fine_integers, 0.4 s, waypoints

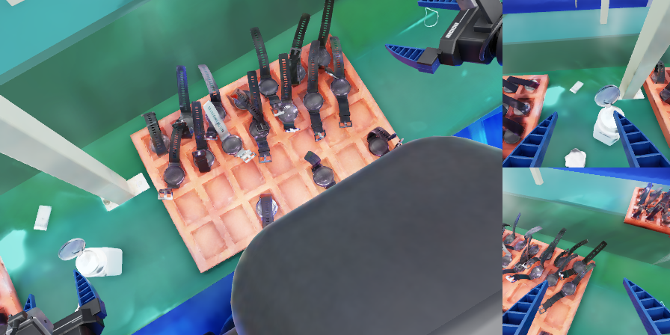R 331 -417 239, 74 31 -60, 37 -93 -1, 102. L 260 323 175, 87 -2 -50, -3 -100 0, 75. Camera 129 26 897, 19 -12 -97, -52 -86 0
33112,-41710,23874,-26095,-4945,-13044,10220,25965,32332,17512,27065,-339,15649,7509

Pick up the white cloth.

33112,-41710,23874,-26095,-4945,-13044,10220,22119,34299,17834,27137,-419,15648,7604
